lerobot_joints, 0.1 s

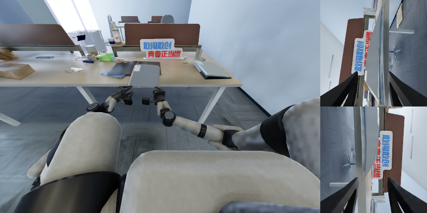R joints -20 17 -63 -106 -69 50 -3, 566 90 22, 95 30 0, 0 -1 100, 41. L joints 3 48 8 -101 -39 -44 -1, 573 256 21, 76 -65 0, -4 -5 -100, 44. Torso joints 409. Base. Camera 64 62 383, 69 0 -72, 0 -100 0
{"right_j1.pos": -20.2, "right_j2.pos": 16.6, "right_j3.pos": -63.4, "right_j4.pos": -106.1, "right_j5.pos": -69.5, "right_j6.pos": 49.7, "right_j7.pos": -3.0, "right_grip.pos": 46, "left_j1.pos": 2.6, "left_j2.pos": 48.4, "left_j3.pos": 8.4, "left_j4.pos": -100.7, "left_j5.pos": -39.1, "left_j6.pos": -44.2, "left_j7.pos": -1.4, "left_grip.pos": 48, "t1.pos": 408.7, "forward.pos": 0.0, "left.pos": 0.0, "turn_left.pos": 0.0}

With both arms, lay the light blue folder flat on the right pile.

{"right_j1.pos": -20.2, "right_j2.pos": 15.0, "right_j3.pos": -63.6, "right_j4.pos": -104.6, "right_j5.pos": -69.8, "right_j6.pos": 49.9, "right_j7.pos": -3.0, "right_grip.pos": 45, "left_j1.pos": 1.8, "left_j2.pos": 48.5, "left_j3.pos": 8.6, "left_j4.pos": -98.9, "left_j5.pos": -40.8, "left_j6.pos": -46.1, "left_j7.pos": 0.1, "left_grip.pos": 49, "t1.pos": 408.7, "forward.pos": 0.0, "left.pos": 0.0, "turn_left.pos": 0.0}
